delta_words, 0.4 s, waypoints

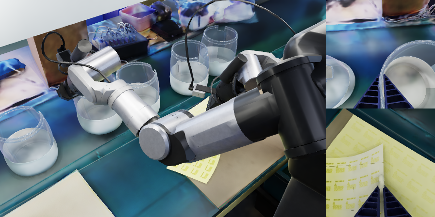R 141 794 812, -49 86 13, 26 0 97, 8. L -293 646 793, -45 69 57, 78 0 62, 8. Camera 835, 0 67 74, 100 0 0

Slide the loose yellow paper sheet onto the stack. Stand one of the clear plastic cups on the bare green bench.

R away 1 tipaway 0 close 8 L left 3 up 4 tipaway 0 close 8
